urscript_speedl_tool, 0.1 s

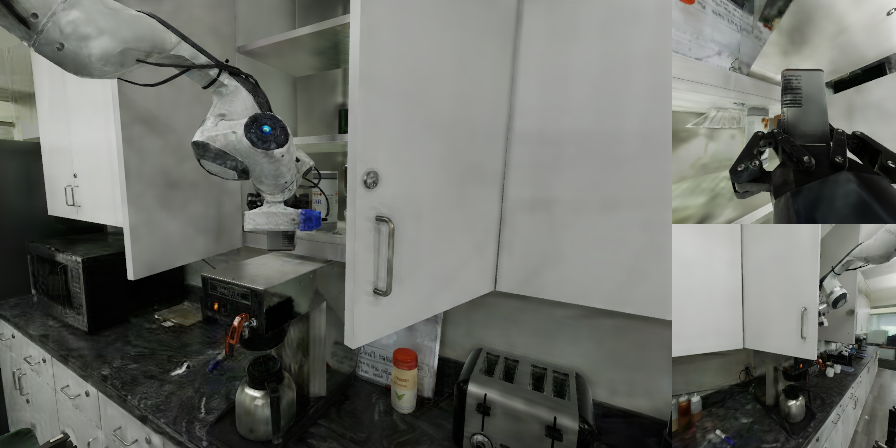R -139 98 836, -8 50 86, -100 -1 -9, 71. Camera 688, 0 14 99, 100 -1 0

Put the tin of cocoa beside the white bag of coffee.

speedl(in_tool([-0.003, -0.078, -0.043, 0.24, -0.01, 0.13]), a=5)
rq_move(165)
